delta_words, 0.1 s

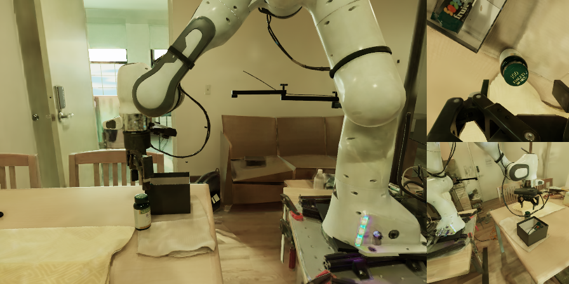R -218 299 709, 0 100 0, 60 0 -80, 83. Camera 447, 0 23 97, 100 0 0

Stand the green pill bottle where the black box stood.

R down 32 tipaway 0
